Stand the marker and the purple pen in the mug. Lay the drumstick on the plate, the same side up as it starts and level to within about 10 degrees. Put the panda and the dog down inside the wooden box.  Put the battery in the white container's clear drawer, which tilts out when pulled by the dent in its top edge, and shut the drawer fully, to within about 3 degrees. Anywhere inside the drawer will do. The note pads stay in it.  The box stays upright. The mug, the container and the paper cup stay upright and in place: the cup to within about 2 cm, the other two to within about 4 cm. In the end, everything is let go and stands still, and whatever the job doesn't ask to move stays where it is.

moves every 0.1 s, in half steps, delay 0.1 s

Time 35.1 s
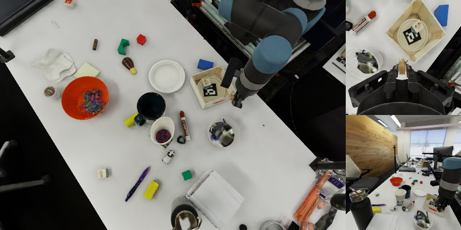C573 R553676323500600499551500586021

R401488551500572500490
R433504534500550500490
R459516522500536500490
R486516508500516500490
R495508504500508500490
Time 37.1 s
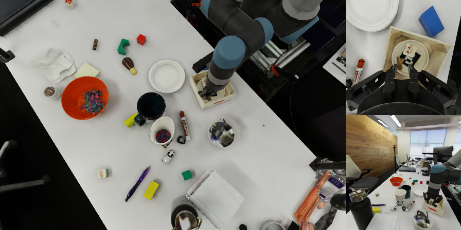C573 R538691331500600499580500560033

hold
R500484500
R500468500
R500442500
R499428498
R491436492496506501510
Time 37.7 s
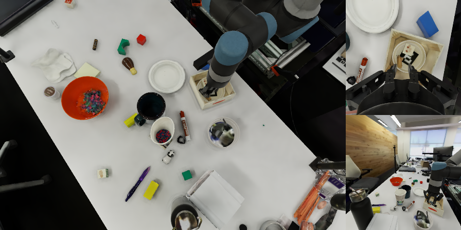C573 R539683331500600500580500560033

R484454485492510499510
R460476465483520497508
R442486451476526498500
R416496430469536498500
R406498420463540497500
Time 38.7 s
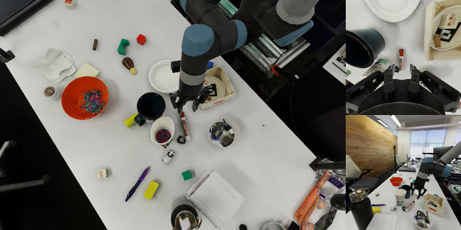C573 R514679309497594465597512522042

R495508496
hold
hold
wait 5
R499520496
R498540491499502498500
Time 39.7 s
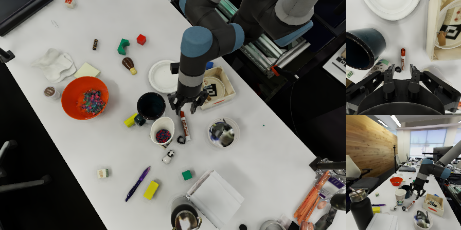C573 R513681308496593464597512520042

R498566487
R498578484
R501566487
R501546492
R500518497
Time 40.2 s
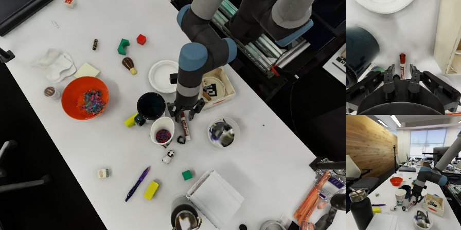C573 R512695305496593463598512519042

R502508499
R502498499501500502485
R500498500501500502485
R500496500500500500460
R504490505500500500472
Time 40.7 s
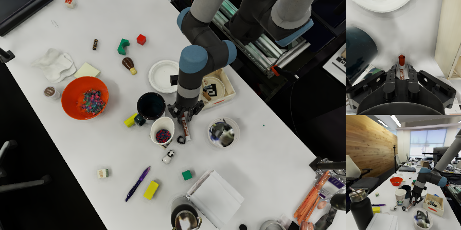C573 R513696306496593464598512519025

R498494501500498500475
R498494501500498500484
R499496498500500500484
R499496498498500501484
R499496498
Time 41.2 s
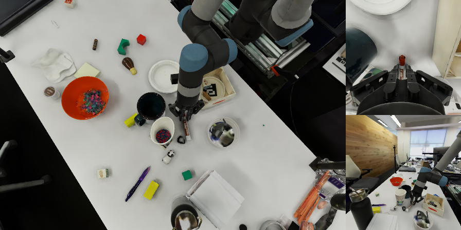C573 R513695306496593464598511519017

R497496500
R499496498
hold
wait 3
R500484503503500500490
R499466506
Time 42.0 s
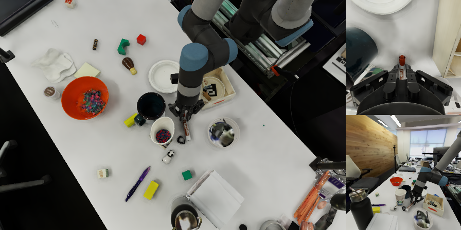C573 R513694306496593464597512519017

R499432508517504503490
R500410507530508503490
R497380510549512506490
R497368512556512506490
R486358515562512507490
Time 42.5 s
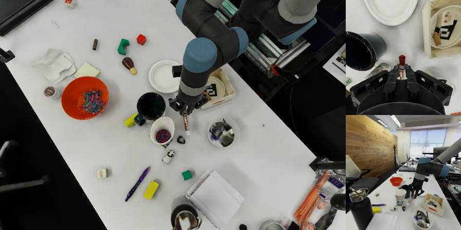C573 R513673309492599491598509516016

R479360518562514507490
R458378524559514506490
R444396529556512506490
R418444533554510505490
R404476535551510505490
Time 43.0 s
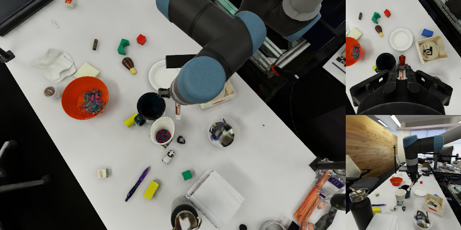C573 R502646315489592538599508510016

R400512536548512504490
R406520534545512504490
R435530523535508504490
R459530512524506502490
R485522503512502499490
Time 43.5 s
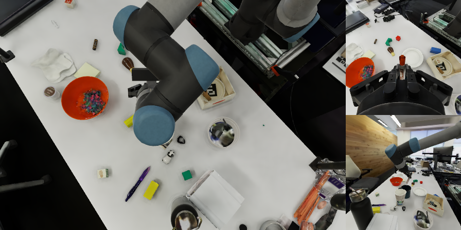C573 R484649321489575565599509505016

R493512500
R500504500
R500504500
R500504500
hold
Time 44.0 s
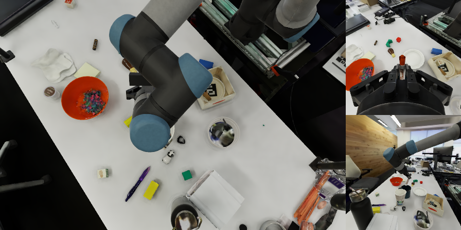C573 R483650321490574567599509505016

hold
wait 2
R518500507500510500490
R535496511502518499490
R572490524506538498490
R597486531508550497490
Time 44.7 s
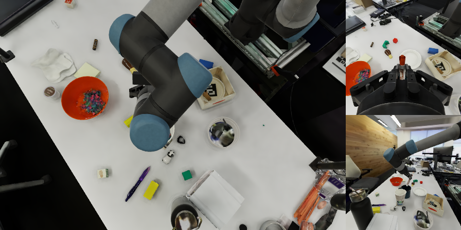C573 R489650323498573569600507495016

R627484538510568497490
R638482540509574496490
R642486542509574496490
R634492541509570496490
R602508531508554497490
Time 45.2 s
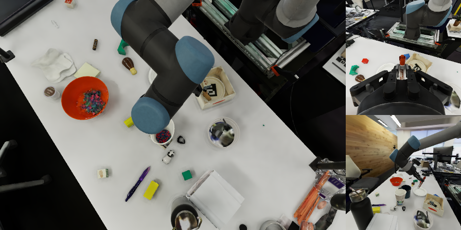C573 R520648332539567564582507443016

R575520522506542498490
R532552506503524500490
R506578498503514500490
R487596492
R488596491
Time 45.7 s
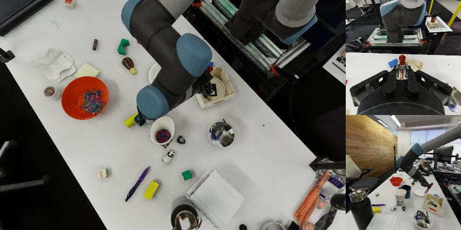C573 R528661333552564557569508428016

R491574494
R495554496
R500524500499502498514
R501508502499502498512
R501498502500500500512
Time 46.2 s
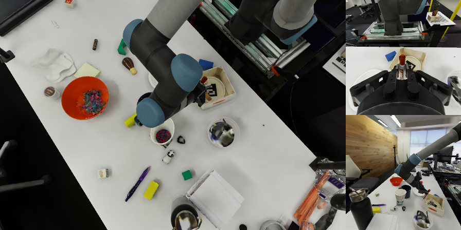C573 R526671332552564556568507427025

R501500502
hold
hold
hold
R499502498493504508514
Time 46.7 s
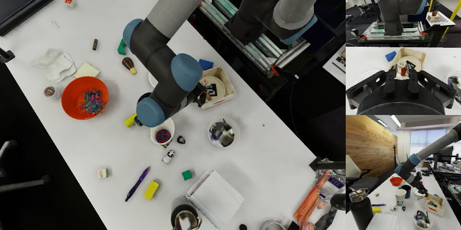C573 R526672332552564556569508428028

R495504496486508515514
R488510494471516531513
R481514491462520543500
R477518489451526556500
R476520488449528559500
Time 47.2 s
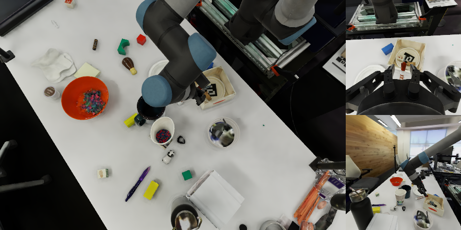C573 R523675331538586533557506418043

R480526490457524549500
R481530491467520536500
R489542495484510519500
R497550500493504508500
R501544502
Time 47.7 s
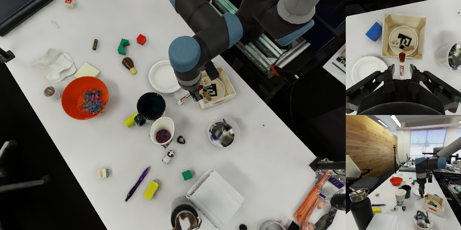C573 R520683329515598508545500411043

R502534503
R501516502500500500495
R501508502500500500495
R500502500500500500485
R500500500500500500489
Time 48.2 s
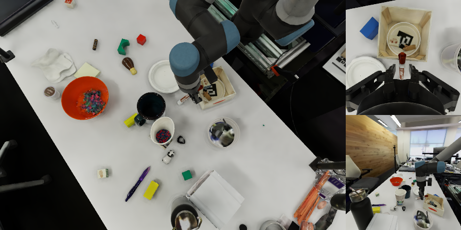C573 R520687329516598508545500411036

R500500500500500500464
R500498500500500500473
R499498498500500500473
R500500500500500500484
R499500498500500500484
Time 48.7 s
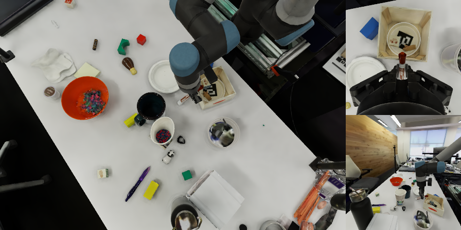C573 R520687329516598508545500411017

R500500500500500500484
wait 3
R497482500
R496464498
R482426493504500492490
R472402489508500484490
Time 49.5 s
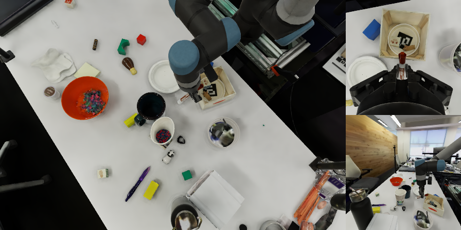C573 R519681329517598509545500411017

R441384477512498476490
R418382469513498473490
R398392463514498472490
R396404463514498472490
R407444464512498476490
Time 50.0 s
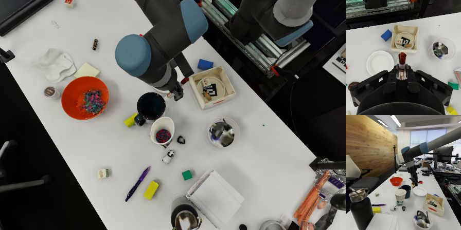C573 R501655322537591520547500412017

R418474469509500481490
R449512481506500488490
R470528490506500491490
R490526497
R494512499
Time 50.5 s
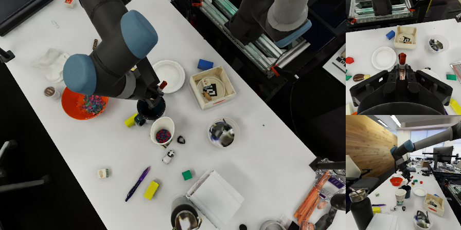C573 R490656317546585525547500412017

hold
hold
R496518498
R492534496
R485566493
R481586491
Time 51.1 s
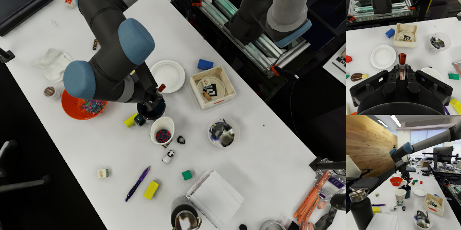C573 R488661317546585525547500412017

R481594491
R481586491
R486562495
R490546497
R497522500500500500514
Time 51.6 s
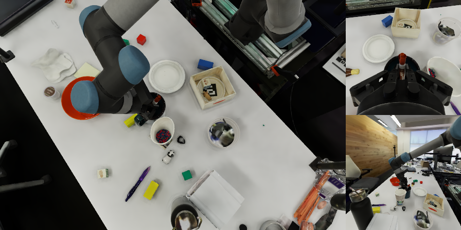C573 R485677315546585525547500412017

R500510503500500500512
R502502503500500500512
hold
hold
hold
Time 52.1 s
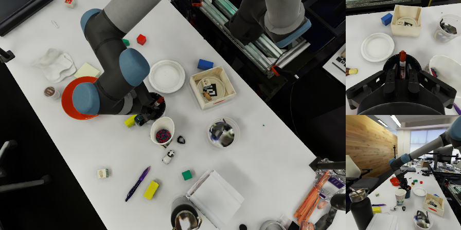C573 R485679315546585525547500412029

hold
R495482496
R489466495
R479436488
R472416486
R476414481498496501500
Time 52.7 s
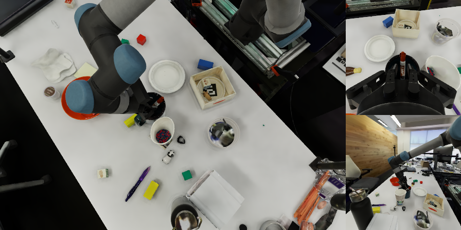C573 R482669313546585525547500412029

R486428481495492504500
R504450455493484508522
R516462431491478512522
R532470395487468517519
R538474376484462519507
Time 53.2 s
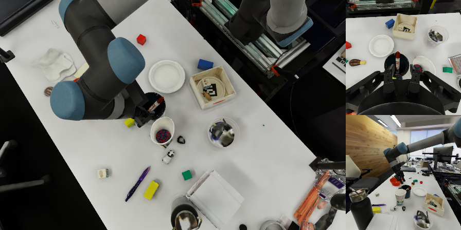C573 R483658302538589526558499419050

R544476361483458520500
R545478358483458520500
R542500375485462516500
R536520390488468514500
R527562425493482508500
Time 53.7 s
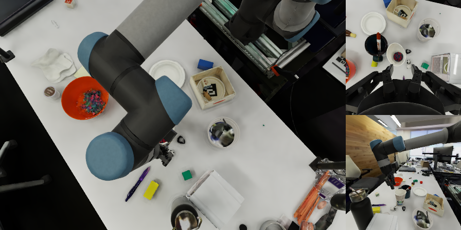C573 R492656272517596522580500441050

R521590447496492505500
R513610478
R510610493
R507584502
R504562502
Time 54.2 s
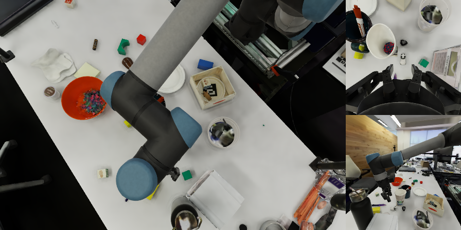C573 R495676266513597521582501443050

R503530500
R503518500
R503506500
R503506500
R503506500
R502504499
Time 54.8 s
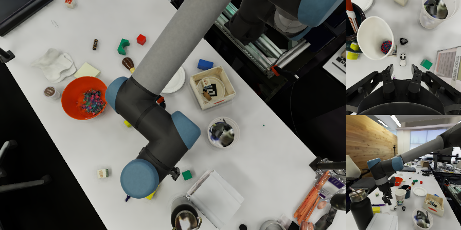C573 R495680267514597521582501443050

hold
hold
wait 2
R501520502
R504542505
R506568508
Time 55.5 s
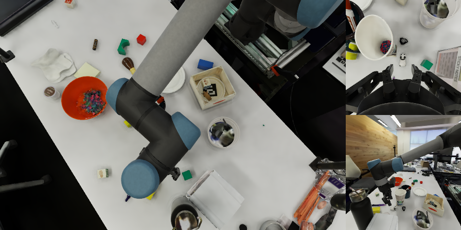C573 R495684267514597521583501444050

R507578510
R506566508
R502546506
R500520503
R500508503
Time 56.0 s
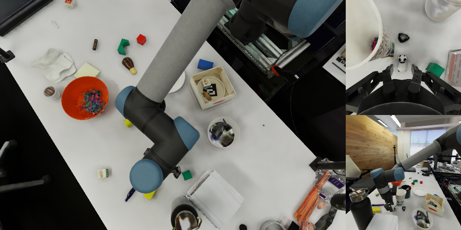C573 R496696268514597521583501444050

R500500503502500499485
R500500503502500499485
R500500503500500500460
R500498503500500500465
R500498503500500500467
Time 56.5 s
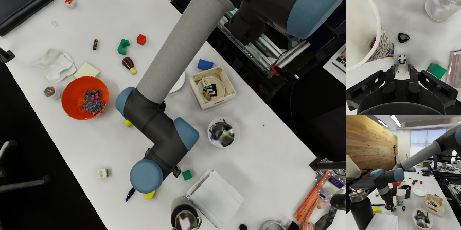C573 R497696268514597521583501444024

R498496501500500500476
R498498501500500500476
R500498500500500500476
hold
hold
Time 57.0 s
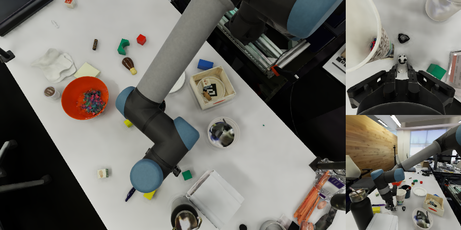C573 R497696268514597521583501444024

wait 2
R498482497
R496464495
R494432492
R493412490
R508408494498494501490
R522420499498490501490
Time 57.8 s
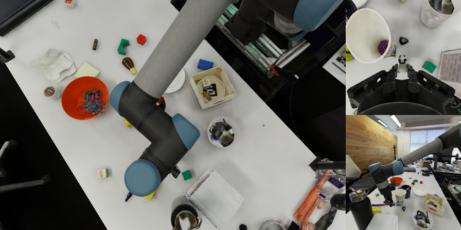C573 R496682267514597521583501444024

R565436511500482500490
R599444519500476500490
R632456527500470500490
R639464527500470500490
R641470540500470500490
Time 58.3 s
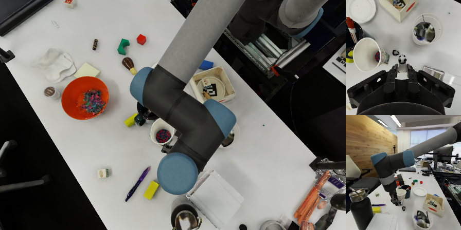C573 R518670272510597524592501461024

R638472550500470500490
R623470576500470500490
R609468594500470500490
R578468619500470500490
R558468629500468500490
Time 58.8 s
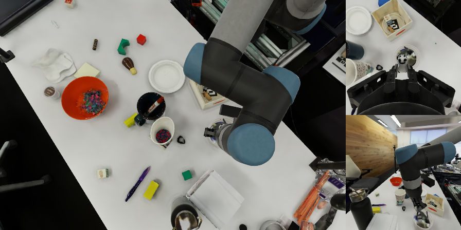C573 R543664287504597525598500481024

R526472640500468500490
R509474645500470500490
R494490644500472500490
R491504640500472500490
R491540613500480500490
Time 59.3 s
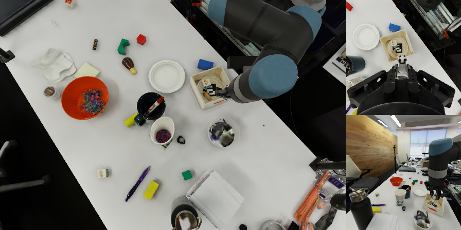C573 R547659323498597526600500507024

R494564589500490500490
R496602548
R497622527
R498620507
R501600504
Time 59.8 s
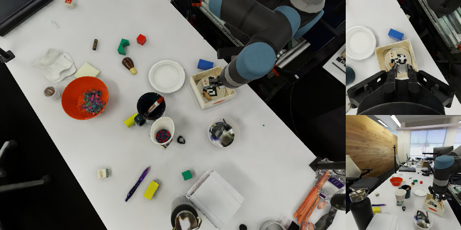C573 R546680335496597525599501512024

R501568502
R502550503
R501524502500500500514
R501510502500500500512
R501502502500500500512
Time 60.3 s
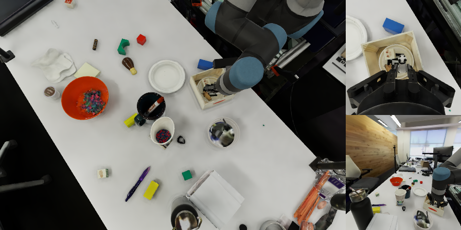C573 R546690335496597525599501512032

R502502503502500499505
hold
hold
hold
hold
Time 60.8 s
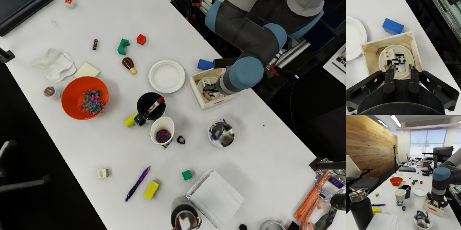C573 R546690335496597525599501512036

R500484500
R500468500499502498500
R497440485494510495508
R491426472489518488508
R479416434484528482507
R471416407482534479500
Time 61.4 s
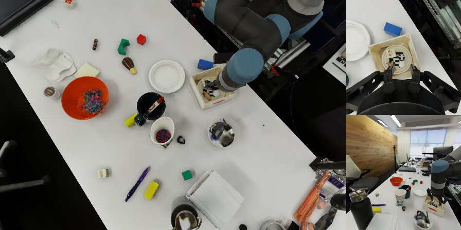C573 R545678330505598520600494502044

R462424381481538477500
R462430377481538477500
R458438372479538475500
R460440371479538475500
R460444371481538474500
